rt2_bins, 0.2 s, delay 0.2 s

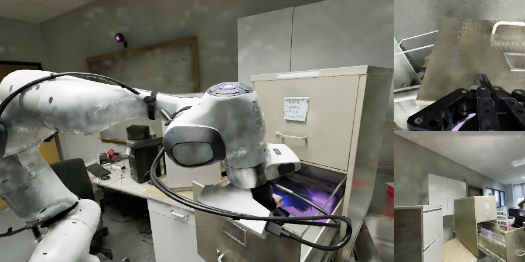R 219 -460 412, 32 -9 -94, 23 97 -2, 0. Camera -172 -552 744, 81 54 -23, 54 -84 -6

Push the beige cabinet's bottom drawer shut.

0 155 120 126 125 117 127 255
